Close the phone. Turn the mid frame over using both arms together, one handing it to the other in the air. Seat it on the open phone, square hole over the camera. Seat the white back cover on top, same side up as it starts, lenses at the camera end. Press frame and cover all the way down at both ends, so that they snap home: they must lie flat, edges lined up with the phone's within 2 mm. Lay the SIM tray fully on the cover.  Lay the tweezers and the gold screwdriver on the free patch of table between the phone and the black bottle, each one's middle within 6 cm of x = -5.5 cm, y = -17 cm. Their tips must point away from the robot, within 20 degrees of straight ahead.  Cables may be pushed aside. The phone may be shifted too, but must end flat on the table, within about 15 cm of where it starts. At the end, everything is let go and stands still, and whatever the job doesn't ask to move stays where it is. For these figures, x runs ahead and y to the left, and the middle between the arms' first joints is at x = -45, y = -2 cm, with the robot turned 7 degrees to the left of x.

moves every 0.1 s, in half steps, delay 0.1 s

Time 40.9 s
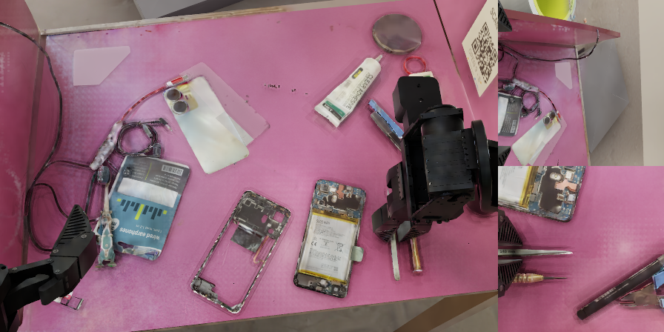C565 R553689312499600500600501499017e622594277 L448626302503558581600501496108e402630196

R499504498
R499502498
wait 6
R501486498
R501470498
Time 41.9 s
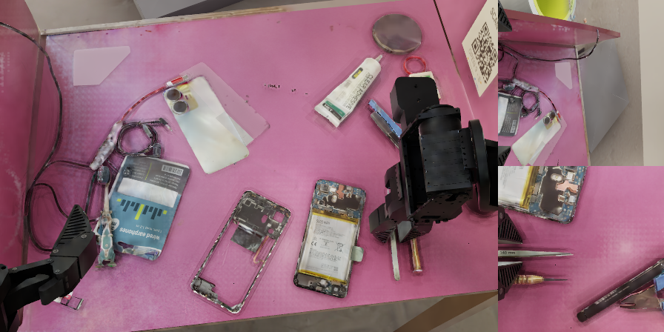C565 R553689312499600499600501500020e622594277 L448626302503558581600501496108e402630196

R503446503
R506430508
R514426510
R522430509
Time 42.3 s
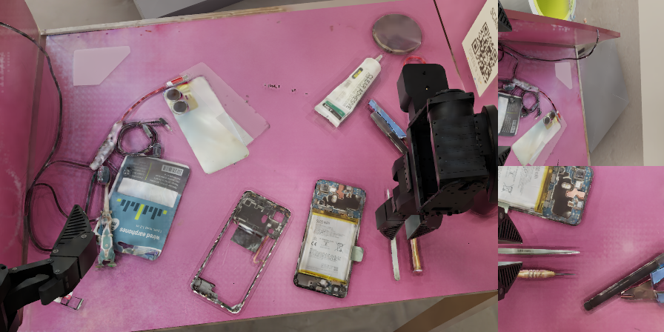C565 R554680311499600498600501501020e624590276 L448626302503558581600501496108e402630196

R524446509
R520460508
R511478505
R505488506
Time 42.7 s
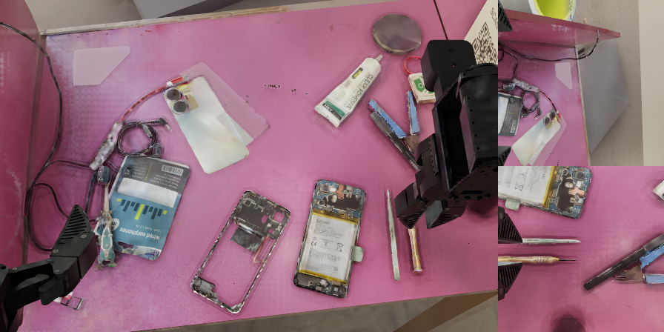C565 R557671312499600499600501501020e627587273 L448626302503558581600501496108e402630196

R501494502
R501494502
R501494502
R503496505
R501496502
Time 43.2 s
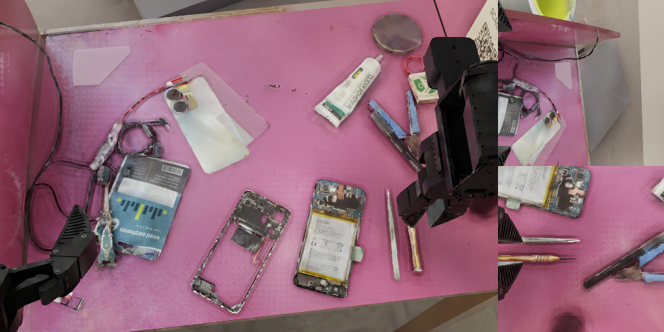C565 R558670312499600499600501501020e628586273 L448626302503558581600501496108e402630196

hold
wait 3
L502500501e499500502
L510502503499502498500e502502507
L521506506498504493500e502506513
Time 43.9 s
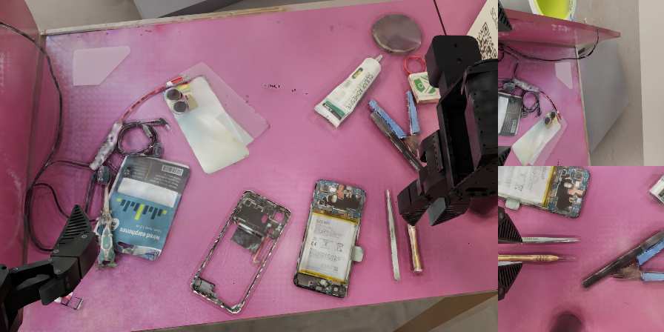C565 R558670312499600499600501500020e628586273 L448627302503559581600501495108e403631197

L533508510495508488500e504508522
L542510513494510486500e505510531
L552512516492512485500e507512540
L564514515491514483500e510512545
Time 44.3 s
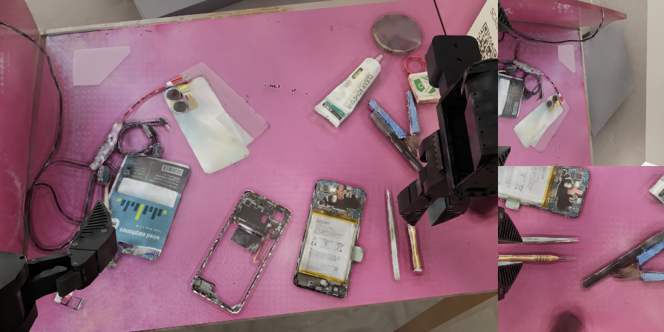C565 R558670312499600499600501500020e628586273 L456629304514561578599492489108e404632202

L574514516489516482500e510512551
L584516513487520481500e512510558
L588516512486522483500e513508560
L596516508486524485500e514504565
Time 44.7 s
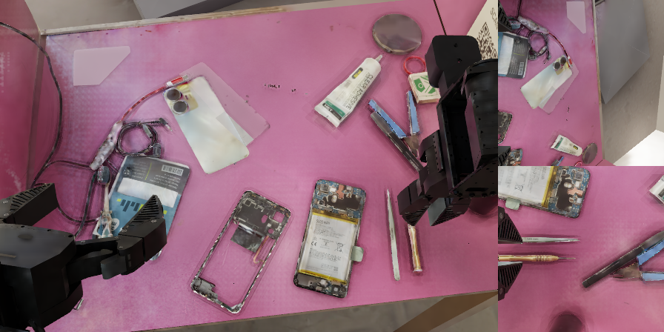C565 R558670312499600499600501500020e628586273 L470632306529565571596480479108e406634211

L601518503483524487500e515500569
L604522496480526490500e516496572
L601528491481526494500e517492574
L598530486480526496500e518486572
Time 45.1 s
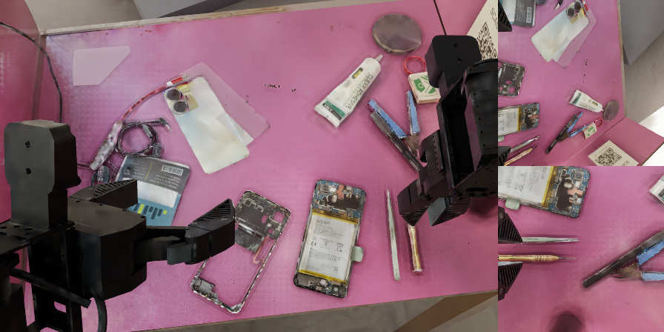C565 R558670312499600499600501500020e628586273 L490636306546569556589469466108e408634225

L594536478479528500500e517480574
L584542477477526506500e517474574
L575548474478524510500e517468574
L561554472479522515500e517464570
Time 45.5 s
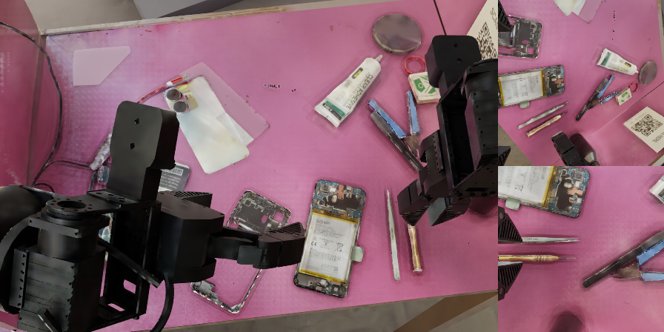C565 R558670312499600499600501500020e628586273 L508643302553577535582463456108e412630239

L547560470480520519500e516460565
L531564474481518521500e517458562
L515568477482514526500e514454557
L499570483483512528500e514452552
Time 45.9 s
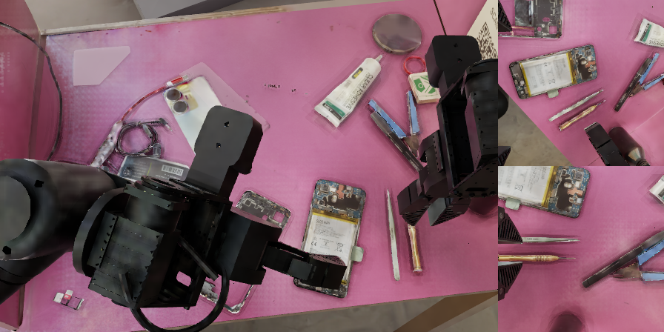C565 R558670312499600499600501500020e628586273 L516655296546587517580467450108e415622251

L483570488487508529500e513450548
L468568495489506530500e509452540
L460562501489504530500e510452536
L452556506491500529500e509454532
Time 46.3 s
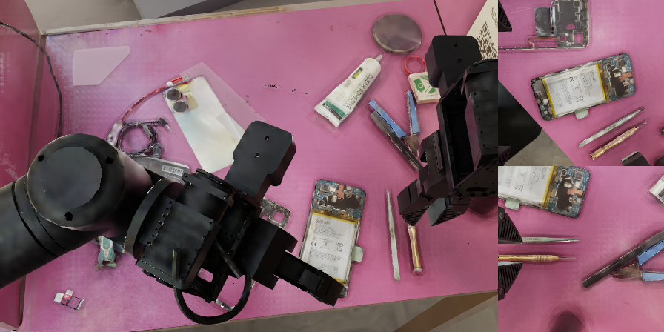C565 R558670312499600499600501500020e628586273 L513669294529596505583478448108e417613260

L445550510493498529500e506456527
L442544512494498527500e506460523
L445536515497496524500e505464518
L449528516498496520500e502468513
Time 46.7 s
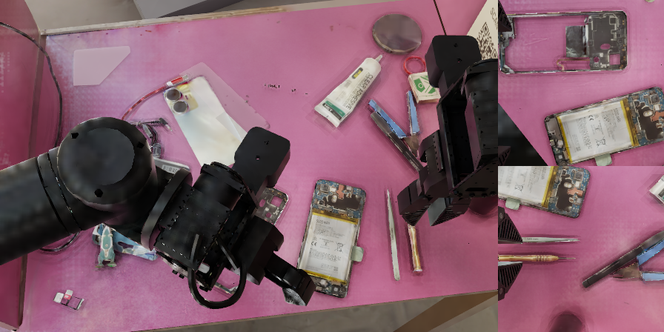C565 R558670312499600499600501500020e628586273 L503679295510599501586492450108e419605266

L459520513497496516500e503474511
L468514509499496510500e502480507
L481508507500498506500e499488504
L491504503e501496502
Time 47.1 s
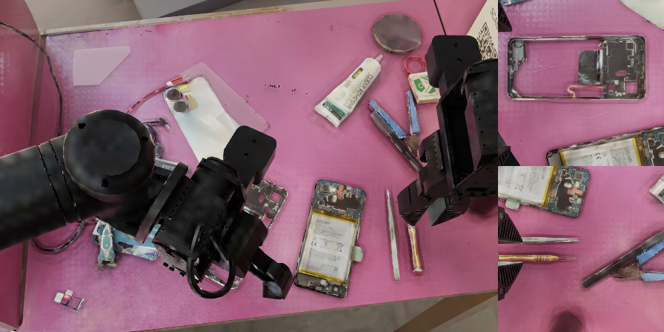C565 R558670312499600499600501500020e628586273 L495682297501600500588499452108e419600268

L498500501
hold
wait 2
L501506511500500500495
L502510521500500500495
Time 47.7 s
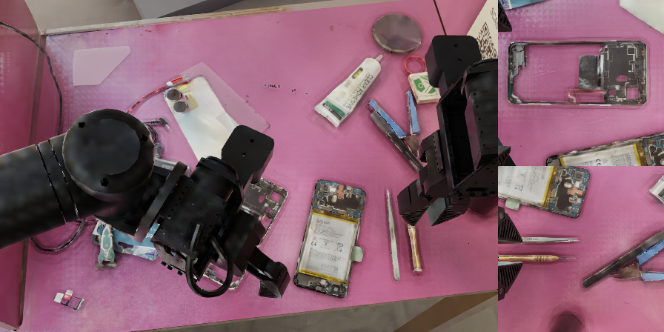C565 R558670312499600499600501500020e628586273 L495683298500600500588500452108e419600268

L501510523500500500495
L501510523500500500492
L503512526500500500493
L503510526500500500495
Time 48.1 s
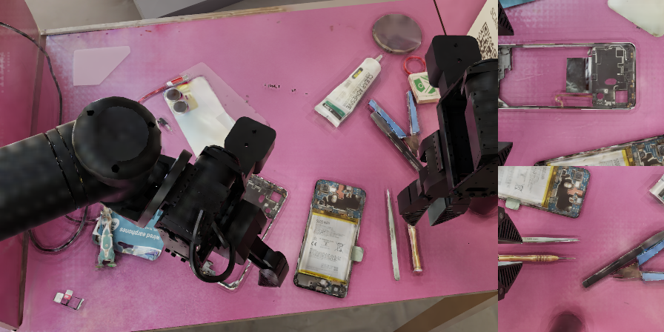C565 R558670312499600499600501500020e628586273 L495685302500600499588500452102e422600270

L503510526499500502492
L502510528499498502494
L501510525502498501495
L499514523502500501493
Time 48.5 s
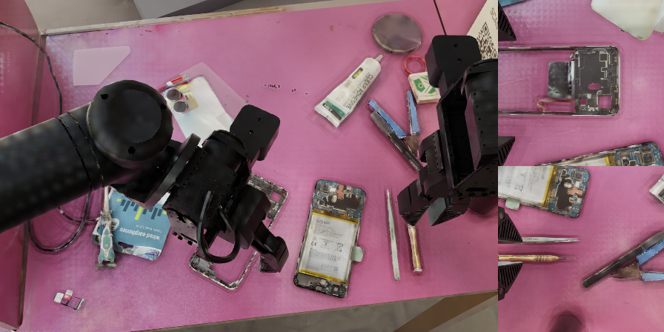C565 R558670312499600499600501500020e628586273 L496687307499600499588500452094e427600272

L502518520500500500495
L502516513
L498518506
L499520502
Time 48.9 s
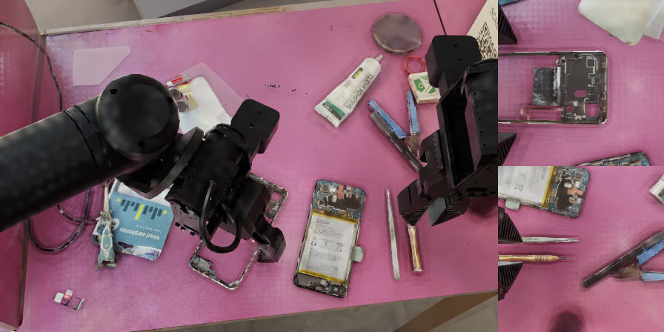C565 R558670312499600499600501500020e628586273 L496690310499600500588501452089e429601273

L500518500
L500510500
hold
L500502500500500500491
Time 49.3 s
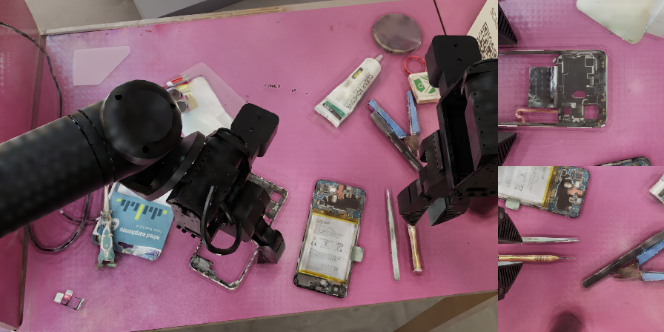C565 R558670312499600499600501500020e628586273 L496692311499600500588501452089e430602272

L500502500500500500491
L500502500500500500490
L500502500500500500494
L500502500500500500494
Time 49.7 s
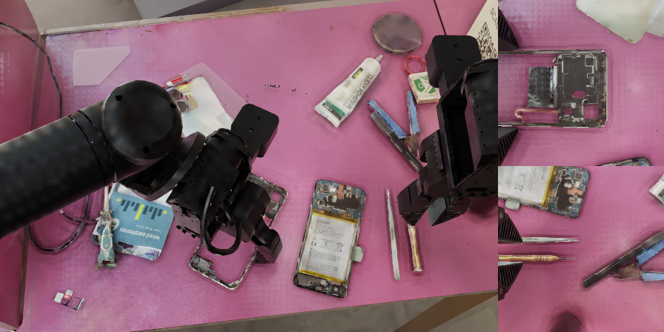C565 R558670312499600499600501500020e628586273 L496692311499600500588500452080e430602272

L498502499500500500495
L498502499500500500493
L498504499500500500493
L498504499500500500486
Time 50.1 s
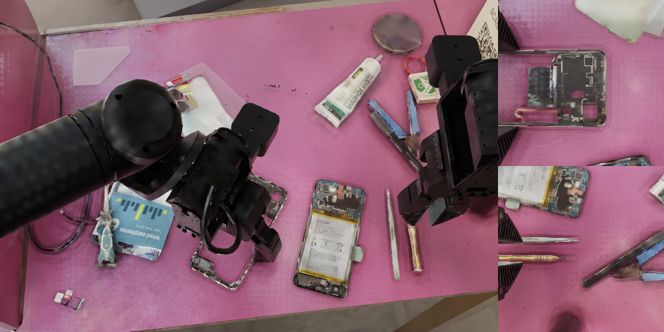C565 R558670312499600499600501500020e628586273 L497692311500600500588500452077e430602272

L498504499
L499504498
L499504498
L499504498
L499492498
L499480498
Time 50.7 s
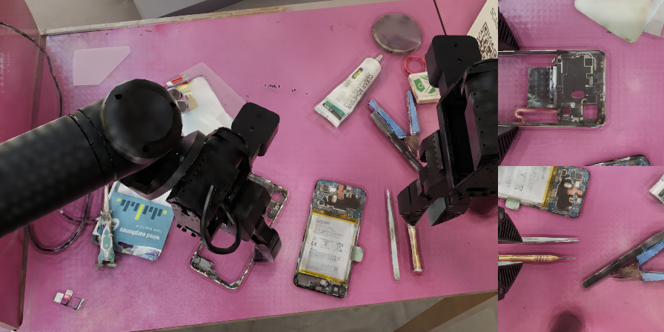C565 R558670312499600499600501500020e628586273 L497692311500600500588500452076e430602272

L498472499
L499466504
L499466502
L501470502
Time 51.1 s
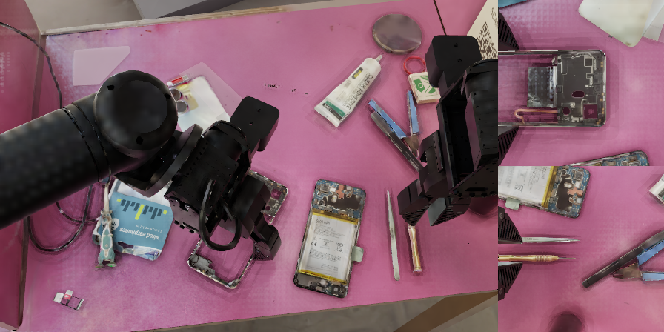C565 R558670312499600499600501500020e628586273 L496687310499600500588500452076e429600273

L501482502
L499492502
hold
hold
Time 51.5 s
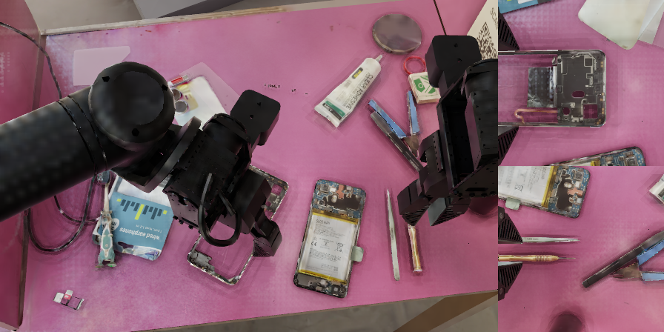C565 R558670312499600499600501500020e628586273 L496685311499600500588500452076e428599273

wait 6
R497490503 L504488499498498493490
R494478507 L506478500496494484490
R488472511502500501507 L505476504497494482490
R486472511501500502506 L506478502497494482490
R488478507501500504505 L504484499498496487490
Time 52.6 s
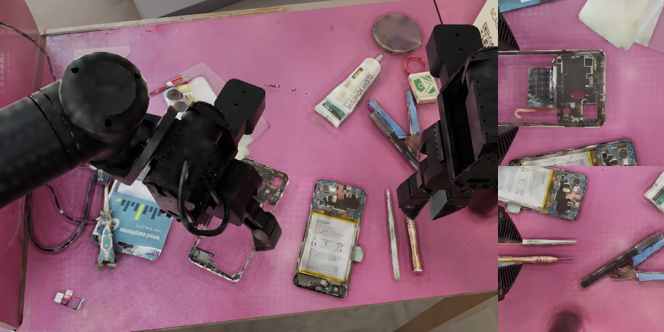C565 R557666313499600499600501500023e627585274 L497680311510600498589490455076e424598271

R487478509501500504510 L502486501499496489490
R486476506500498506509 L504486499497498489490
R485472508500498506507e496480505 L504486501497496489490
R488478507e496480505 L501490502498496491490
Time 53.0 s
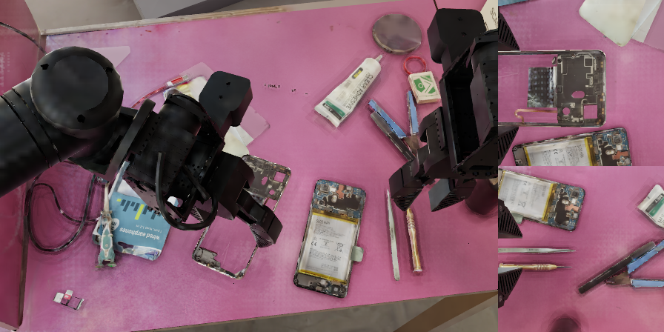C565 R554661314494600499600506500033e627583274 L498676311519598496589481458076e420598269

R489478509500500508506 L504488501499496489490
R481478507498498512506 L506484502498496487490
R483478507500498515500 L503482503498496487490
R481478507499500516506 L503482503498496487490
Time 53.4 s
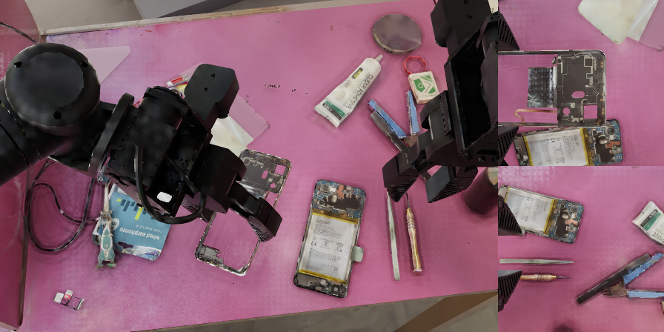C565 R551657315488599499599512501038e627581274 L499673311527596495588474460076e418598267

R483478507499500518505 L504482501498494485490
R483480507500500515500 L504484499498494487490
R483480507499500516505 L504482501496494486490
R477480506500498521500 L506478500497496482490
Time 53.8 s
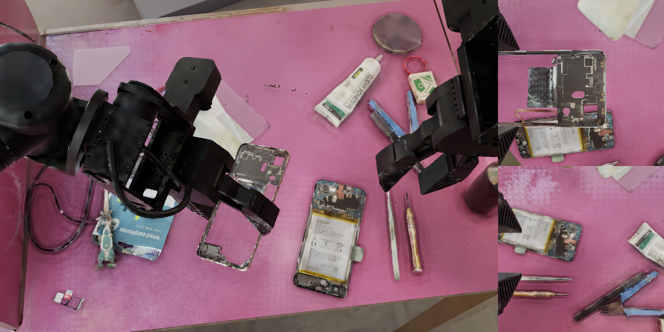C565 R547653316477597498597523501043e629580272 L500669311537593495586464464076e415599265

R488486507500500515500 L501486502498496487490
R487488502498500514500 L502486501497496489490
R480486502498498520500 L508478500496494484490
R489490503500498515500 L501484502498494487490
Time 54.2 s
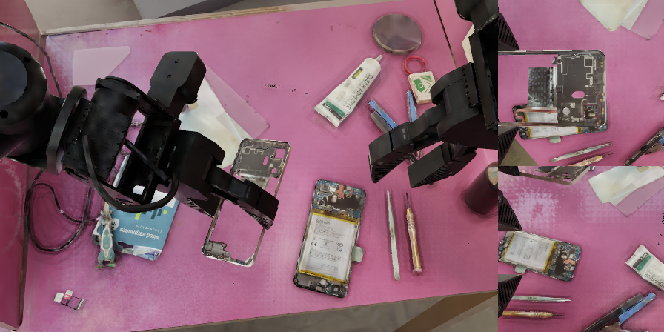C565 R543649317463593497593538502047e630580271 L501664311548588494582453468076e412600262

R489490503498500514506 L504484501498496487490
R480486502498498520506 L506480500496494484490
R489490503498500514500 L504486501497496489490
R491492503498500514500 L504484501498496487490
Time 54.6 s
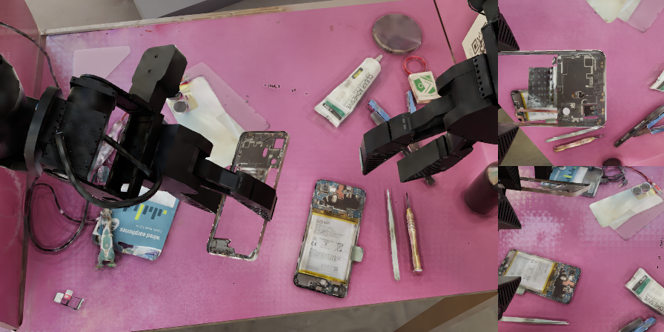C565 R540646318453588496588547502052e631581270 L502661312556583494578445471076e409601260

R480486502498498520500 L506478502497494482490
R479484506499500525506 L503474503496492480490
R479484506499500525506 L506474502496492480490
R482486505497498522508 L508474502496494480490
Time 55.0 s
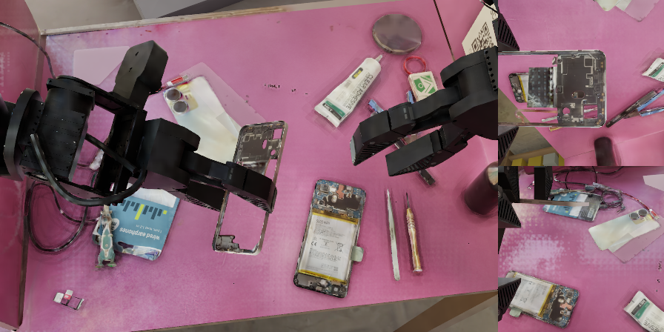C565 R536643319441580495580559502055e632582269 L503656312566575495572435475076e407602257

R480486504497498522505 L508474502496494480490
R478486504499498523507e501520498 L505474504496492480490
R477486501497498524505e499520498 L503474503496492480490
R477486501497498524508 L506474500496494480490
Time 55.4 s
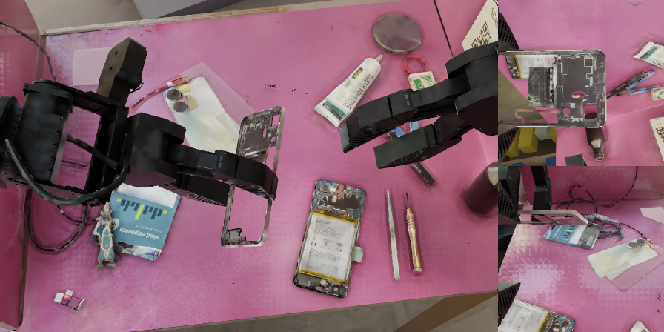C565 R531639320428569494569572502062e632584268 L505650312576565496563425480076e404603254

R478488504497498522506 L508474502496492480490
R477486501497498524507 L506472502496492478490
R477486501497498524505 L506472500496494478490
R479488502497498522507 L506476502496494480490
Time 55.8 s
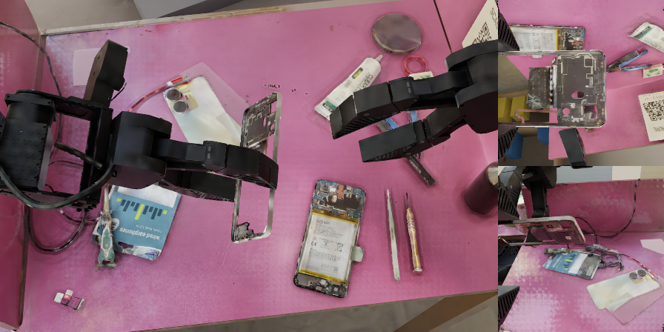C565 R527635321417555492555583502070e632586269 L506643312585552498551415485076e402605250

R476486503499498523505 L506476502496492480490
R477486501499498525507 L506474502496492480490
R477486501497498524505 L506474502496494480490
R477488501497498524508 L508472502496494480490
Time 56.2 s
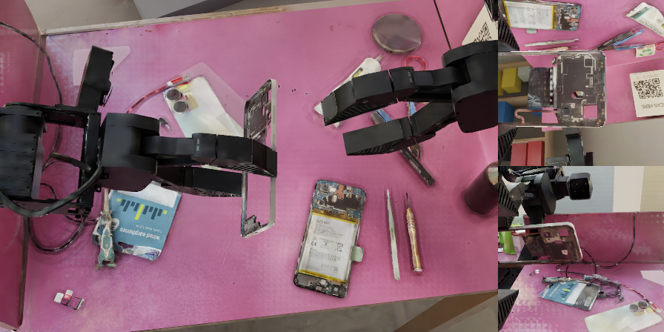C565 R522631322409540491540592502077e630589269 L507638313592539501539408490076e401608247

R477486501497498524506 L506474502494492479490
R477488501497498522507 L506474500494492479490
R477486501497498522505 L506474500496494480490
R475486501497496524507 L506472502496494480490
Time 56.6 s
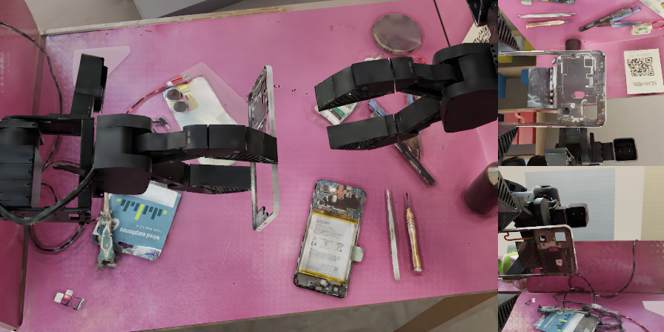C565 R518627323403523490523597501085e628593271 L509631313597525505525403495076e400610244

R477486501497498524505 L506474502496492480490
R483492501497498516506 L504482501496494484490
R490498499499498510500 L504490499497498489490
R492498500500498506500 L504492501498498493490
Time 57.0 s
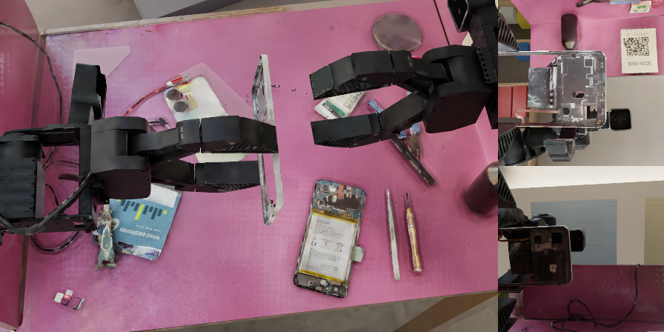C565 R514624324401510489510600500091e625596273 L509626313599513508513401498076e399612242

R492500498498500506500 L503494503498498493490
R494498498 L502494501500498494490
R494500498499500504500 L502496501499498496490
R494498498498498506500 L502496501499498496490
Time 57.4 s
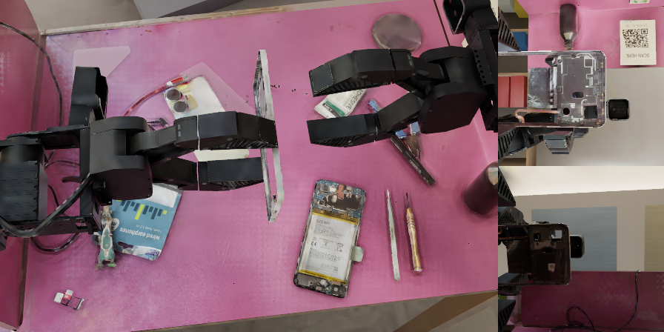C565 R513623324401506489506600500093e624597273 L510625314599508509508400498076e400612241

R494500498 L502494501497498495490
R494500498499498504500 L502494501497498495490
R494498498 L502494501499498496490
R492500498499500504500 L501494502500498494490
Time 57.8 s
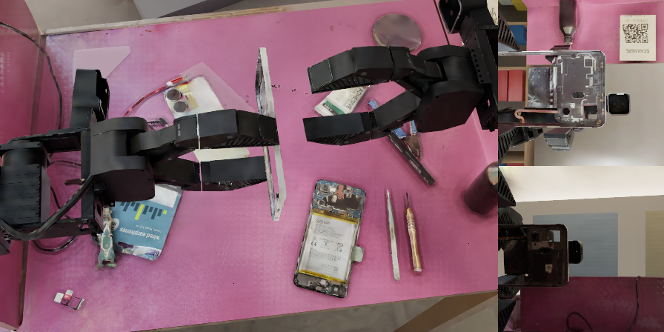C565 R512623324401503488503600500093e624598274 L510623314599505510505400499076e399613241

R495500496500500506500e494516498 L501496502500498494490
R495500496 L502498501497498495490
R494498498498498506500 L502496501497498495490
R494498498 L502496501
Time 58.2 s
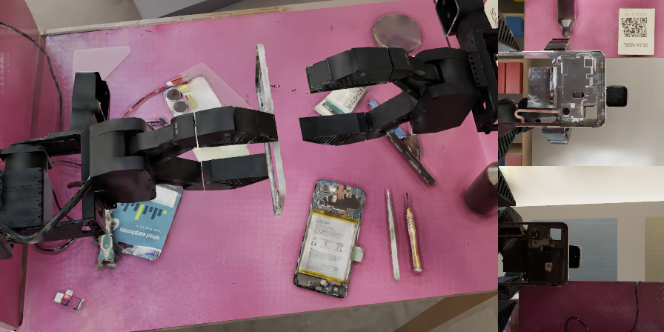C565 R512622324401500488500600500093e623600273 L510622314599501511501400500076e399614240

R497502497
R499502496
R499502498
R499502498
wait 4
R489502497
R478502496
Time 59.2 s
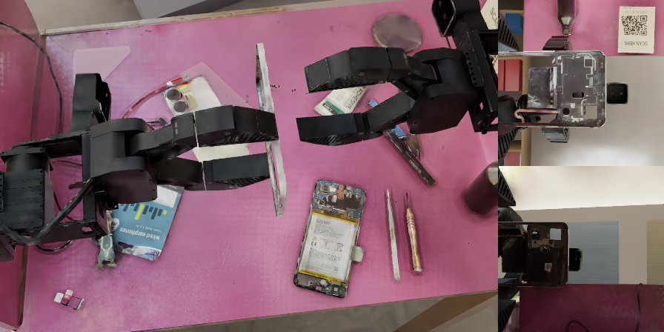C565 R511622324401499488499600499093e622600274 L510621314599500512500400500076e400614240

R480500496
R484502497498500499500
R486502498
R483502495
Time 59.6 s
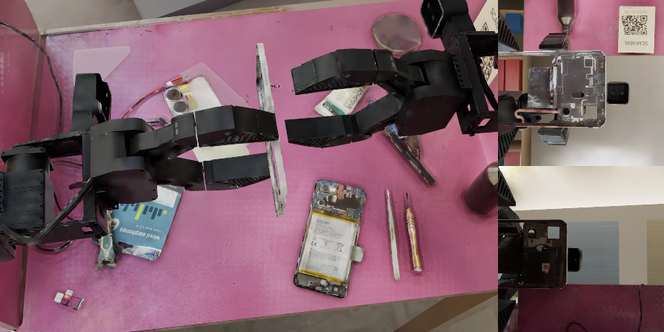C565 R507622323401499488499600499093e621601274 L511621314599500512500400500076e400614240

R489502497
R489502497
R486502498
R484502497
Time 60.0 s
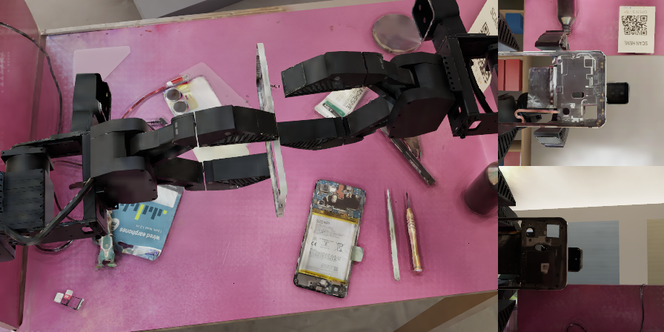C565 R505622323401499488499600499093e621601275 L511621314599500512500400500076e400614240

R490502499
hold
R500502500498500499470
R499502502498502499470
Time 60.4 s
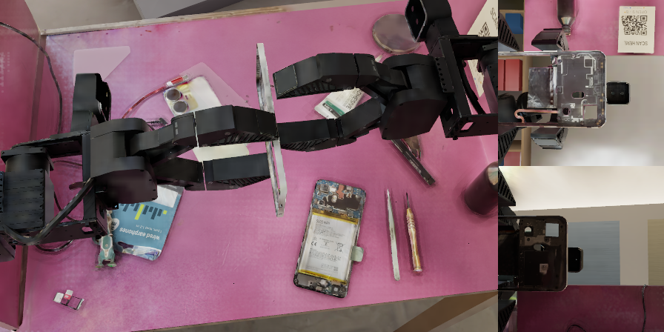C565 R503622322401499488499600499091e620602275 L510621314599500512500400500076e400614240

R500502500500500500475
R500500500500500500488
R500500500500500500488
R500500500500500500488
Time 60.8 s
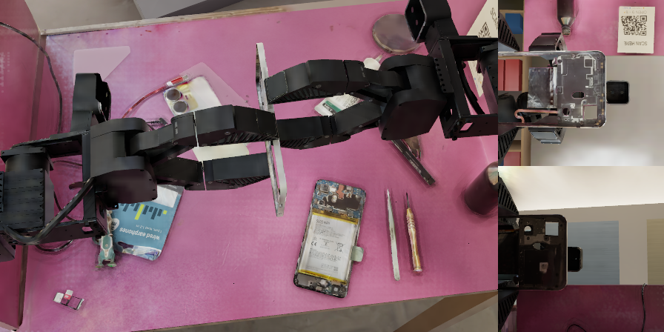C565 R503622323401499488499600498076e620602275 L510622314599500512500400501076e400614240

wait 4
L501500498500500500517
L501500498500500500517
L501500498500500500514
L498502501500500500507
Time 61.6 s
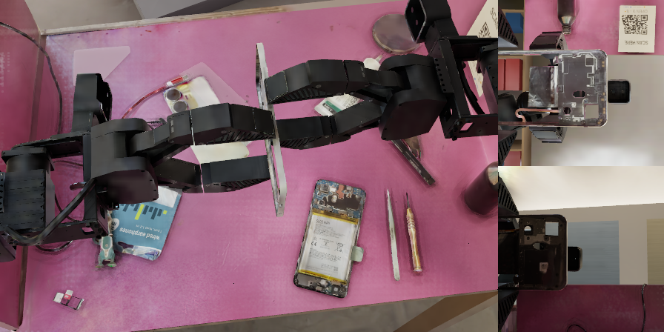C565 R503622323401499488499600498076e620602275 L511621314599500512500400500088e400614240

hold
hold
hold
hold
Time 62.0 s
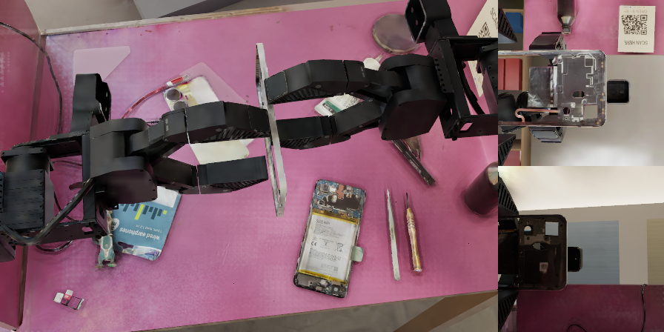C565 R503622323401499488499600498076e620602275 L510621314599500512500400501092e399614240

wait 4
L490500499
L478500497
L469500499
R508502500499500496490 L474510505498496508500
R517506499500502494490 L479518508495496515500
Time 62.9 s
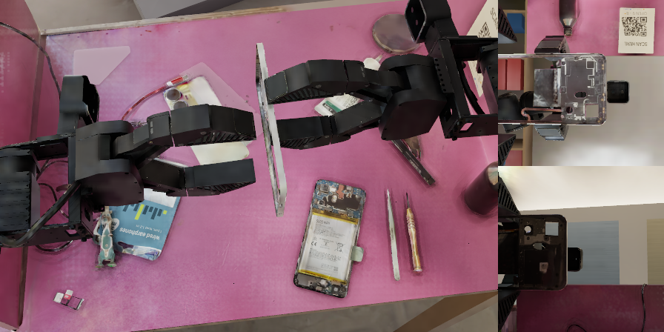C565 R504623322401499488499600498076e620602275 L506622314599501512501400501092e398613238

R523506501500502494490 L481520507495496517500
R520506502 L484516506495498515500
R518516497500502487490 L489520509495498515500
R516524496500504479490 L495522511494496519500
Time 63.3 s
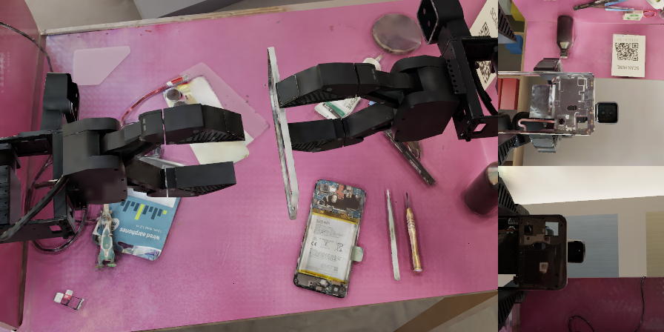C565 R507624322401504488504600498076e623600273 L503626315598513514513401505092e396610237

R514522494499504477490 L496524513494496521500
R510516495499504483490 L498514508496498513500
R510518495499504483490 L499516510496496513500
R511524493500504479490 L498524512494496519500
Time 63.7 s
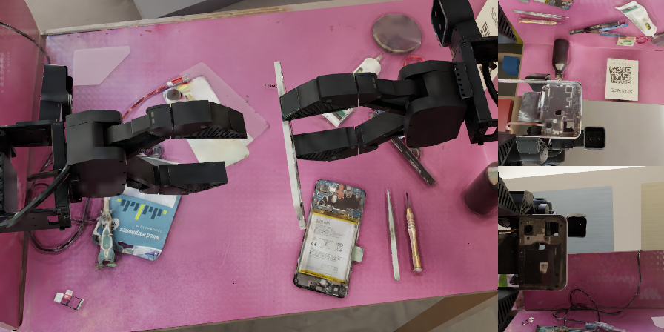C565 R510630321402520491520598496076e627597271 L502632318595528516526404510092e396608238

R513524491501504477490 L497524511494496521500
R510516495498504485490 L500516508496498513500
R508516494498504485490 L502516507496498513500
R511524493498504479490 L499522510494496519500
